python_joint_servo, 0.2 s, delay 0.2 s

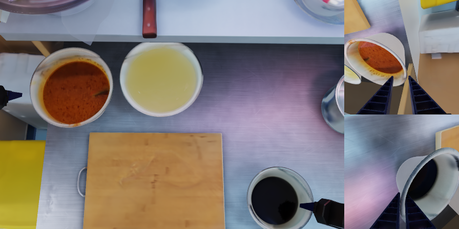R joints -61 -117 103 -123 46 -26 -98, 200 -337 93, 9 43 -90, 20 88 44, 11. L joints -71 92 -78 -77 -52 -56 109, 453 393 180, 25 -31 -92, 23 94 -26, 32. Camera 195 -4 973, 26 1 -97, 2 -100 0
right.servo_j([-1.072, -2.036, 1.794, -2.150, 0.797, -0.452, -1.705])
right.gripper.move(0.011)
left.servo_j([-1.241, 1.597, -1.353, -1.340, -0.910, -0.972, 1.898])
left.gripper.move(0.032)

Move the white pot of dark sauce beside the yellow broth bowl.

right.servo_j([-1.103, -1.940, 1.707, -2.090, 0.889, -0.472, -1.461])
right.gripper.move(0.000)
